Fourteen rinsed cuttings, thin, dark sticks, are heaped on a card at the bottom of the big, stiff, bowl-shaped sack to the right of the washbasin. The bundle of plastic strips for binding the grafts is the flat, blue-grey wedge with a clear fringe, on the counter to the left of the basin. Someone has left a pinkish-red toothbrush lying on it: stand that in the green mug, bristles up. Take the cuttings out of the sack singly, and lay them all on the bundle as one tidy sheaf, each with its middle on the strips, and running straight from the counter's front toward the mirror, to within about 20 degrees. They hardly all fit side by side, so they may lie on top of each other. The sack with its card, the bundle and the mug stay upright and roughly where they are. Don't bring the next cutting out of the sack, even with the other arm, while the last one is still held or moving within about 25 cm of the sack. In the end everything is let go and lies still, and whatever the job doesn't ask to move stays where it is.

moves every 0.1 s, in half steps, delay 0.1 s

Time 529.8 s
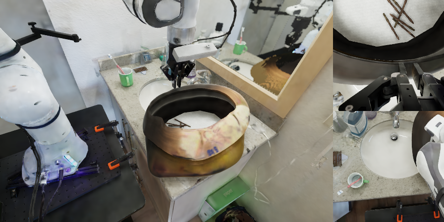C543 R515594383501600499410500457016e415483336

R527536452502472502500
R528546458500474500500
R523538471500480500500
R518534480500486500500
R516530487502488500500
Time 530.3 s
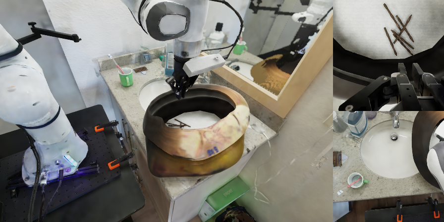C543 R518601374500600499416499446016e418483337

R516528487502490500500
R514526487502492500500
R512522489502492500500
R511520492504492499500
R511516494504494499500
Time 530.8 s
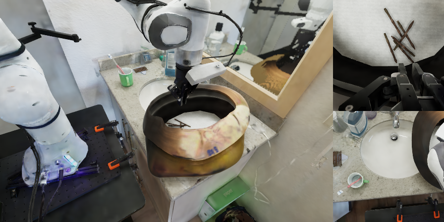C543 R520606372500600498417499444016e421483338

R511516494504494499500
R511516494504494499500
R509510496504494501500
R506506499504494501500
R506500501504494501500
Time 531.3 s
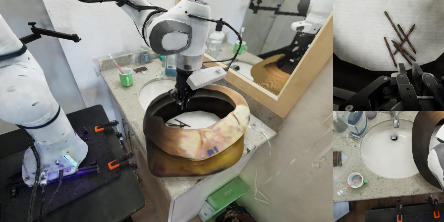C543 R521609371500600498418499443016e423484339

R507498503506496499500
R507498503506496499500
R507498503506496499500
R503498504504496501500
R501498504
